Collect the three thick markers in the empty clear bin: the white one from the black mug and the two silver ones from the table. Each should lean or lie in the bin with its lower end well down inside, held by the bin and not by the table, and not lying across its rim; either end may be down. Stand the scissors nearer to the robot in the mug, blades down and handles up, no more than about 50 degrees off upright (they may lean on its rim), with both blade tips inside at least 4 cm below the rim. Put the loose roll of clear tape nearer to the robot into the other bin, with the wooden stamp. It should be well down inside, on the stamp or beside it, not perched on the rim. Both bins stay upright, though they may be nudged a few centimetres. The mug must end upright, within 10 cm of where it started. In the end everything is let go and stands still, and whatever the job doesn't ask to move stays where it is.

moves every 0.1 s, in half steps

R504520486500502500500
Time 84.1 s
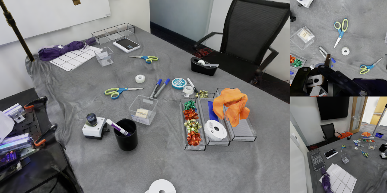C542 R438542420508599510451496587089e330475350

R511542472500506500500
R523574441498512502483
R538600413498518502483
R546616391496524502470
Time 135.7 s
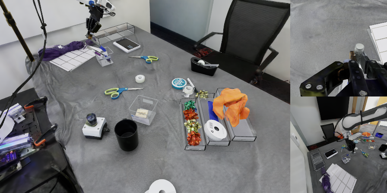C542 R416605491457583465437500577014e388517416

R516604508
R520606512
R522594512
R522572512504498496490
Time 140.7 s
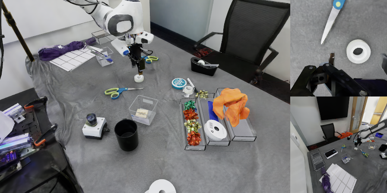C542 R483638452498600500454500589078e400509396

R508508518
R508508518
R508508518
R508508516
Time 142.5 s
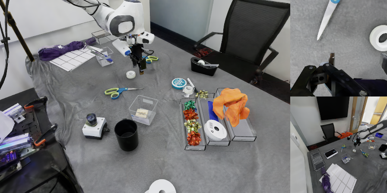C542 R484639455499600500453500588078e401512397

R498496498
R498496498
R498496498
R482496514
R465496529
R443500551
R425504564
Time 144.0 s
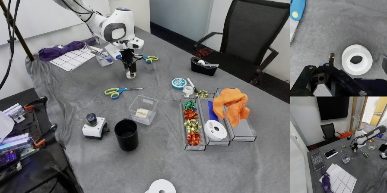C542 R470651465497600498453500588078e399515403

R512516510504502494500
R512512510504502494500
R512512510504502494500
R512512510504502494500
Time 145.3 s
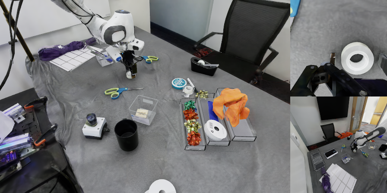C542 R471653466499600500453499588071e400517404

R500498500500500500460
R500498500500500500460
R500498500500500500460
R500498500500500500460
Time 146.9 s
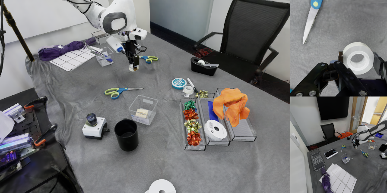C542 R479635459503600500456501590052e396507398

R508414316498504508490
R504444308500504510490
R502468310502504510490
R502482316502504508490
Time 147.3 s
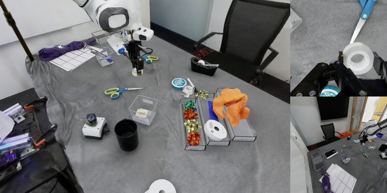C542 R485626430502600498460502591052e394497386

R506490322504502508490
R512494328504502506490
R516500332506502504490
R520506336506502502490
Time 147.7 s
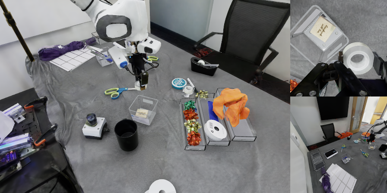C542 R490625402500600497463502593052e394494377

R515512366506500502490
R510518398506500500490
R501514448506498500490
R496512484506496500490
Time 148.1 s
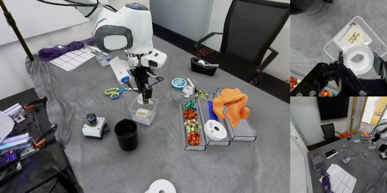C542 R493627385500600497465502593052e396494372

R494510506506496500490
R494508512506496500490
R494508512506496500490
R494508510506496500490
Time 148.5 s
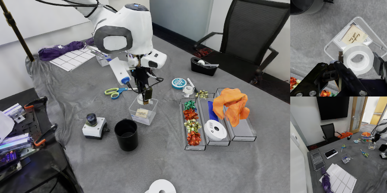C542 R493627385500600498464502593052e396494371

R494508508506496500490
R496506504
hold
hold
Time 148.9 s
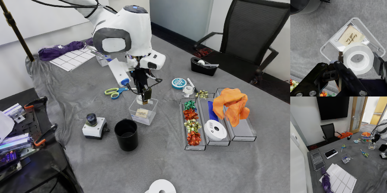C542 R492628386500600500462500593052e396494371

hold
hold
hold
hold
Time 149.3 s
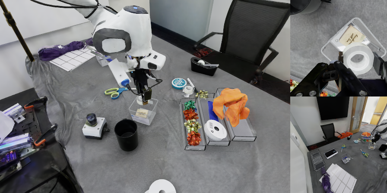C542 R492628386500600500462499593052e396495371

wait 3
R502528498
R504556498
R502582498
R502598498
R502588498
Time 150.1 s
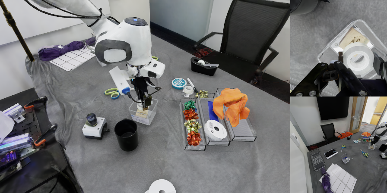C542 R491638386500600500463500593052e400498372

R506570500
R508540500
R512516502
R514504502
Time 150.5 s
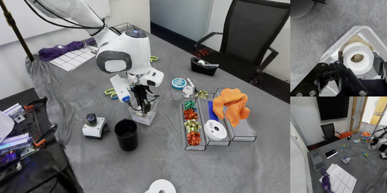C542 R491645385499600500463500593052e403502372

R514498502
R512500502500498500514
R510502502500498502512
R508502502500500502512
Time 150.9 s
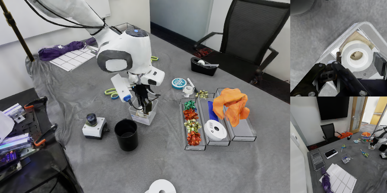C542 R492644386500600500462500593061e403502372

R504504500500500502506
R500504500
R498504500
hold
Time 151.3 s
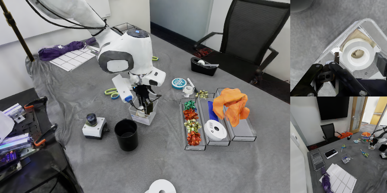C542 R493645386500600500462500593064e404503372

R496498500
R496498500
R498498500
R498498500
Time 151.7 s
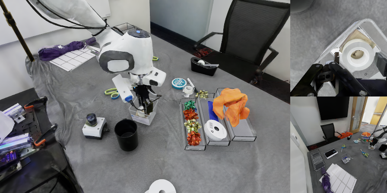C542 R492645386499600500462499593064e404503372

hold
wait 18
R498468498
R498436498
R477410536500504498500
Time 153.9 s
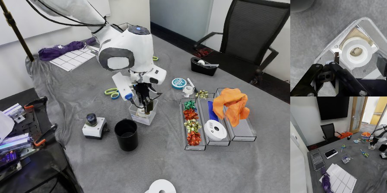C542 R493641386499600501462499593064e402501373

R456394571500508496500
R425416616502518492493
R401444646502524490493
R388478660500530488488
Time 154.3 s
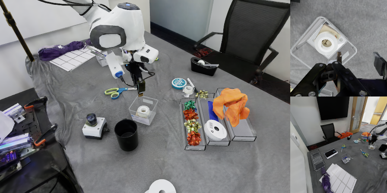C542 R485628403501600503469498595056e393493376

R390502658500532484494
R403534644500532482491
R413558630498530482500
R440572593498524484500
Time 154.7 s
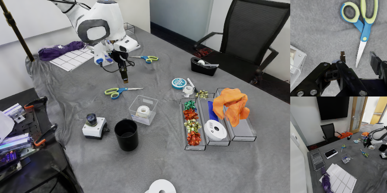C542 R468632428506600503482498598046e386491384

R463578565498518486500
R491560530498512488500
R510540506498508490500
R518522496498504490500
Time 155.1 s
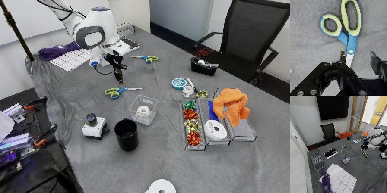C542 R463639434509600502488499599046e386493390

R520510496498504492500
R518506500498502492500
R514508504498502492500
R512508504500500494500
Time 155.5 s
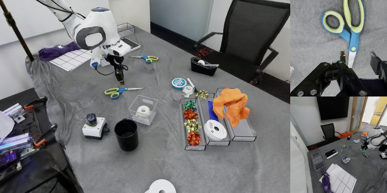C542 R465639434511599502489499599046e387494390

R506510504
R504508502
R504504500
hold
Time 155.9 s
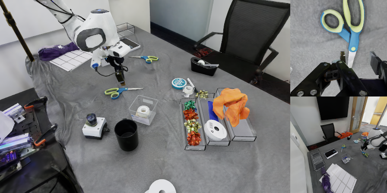C542 R465641434512599502488499599046e387494391

hold
hold
hold
hold
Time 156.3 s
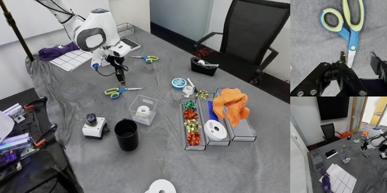C542 R466640434512599502488499599046e387495391

hold
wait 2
R500528502498498500500
R504556504498496500500
R506570506
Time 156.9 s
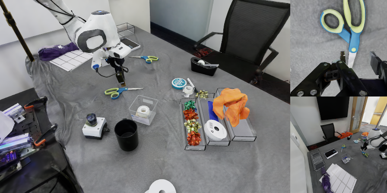C542 R466643434512599502488500599046e389496392

R508574508
R510560508
R508542508
R508526508
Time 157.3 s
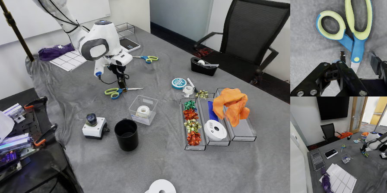C542 R466652434512599501487501599046e393502396

R506518508
R504512508
R502508508
R502504506
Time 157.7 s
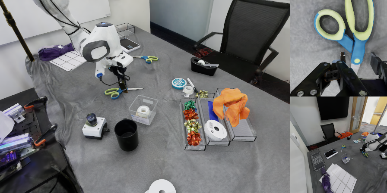C542 R467654434512599501487501599046e394503396

R500502506
R500502506
R500502506
hold
